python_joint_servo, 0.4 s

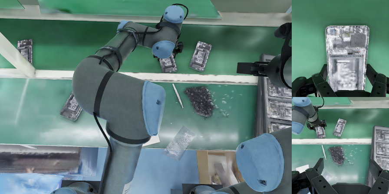R joints -73 -53 -112 -76 82 16, 374 -301 431, 50 0 -87, -2 -100 -1, 88. L joints -107 -136 -76 -58 90 -32, 666 -100 -6, 0 0 -100, 25 -97 0, 75. Camera 79 0 958, 36 0 -93, 3 -100 1
right.servo_j([-1.269, -0.933, -1.950, -1.324, 1.429, 0.273])
right.gripper.move(0.088)
left.servo_j([-1.863, -2.367, -1.335, -1.010, 1.577, -0.556])
left.gripper.move(0.075)

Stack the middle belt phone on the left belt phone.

left.servo_j([-1.853, -2.298, -1.349, -1.064, 1.577, -0.545])
left.gripper.move(0.034)
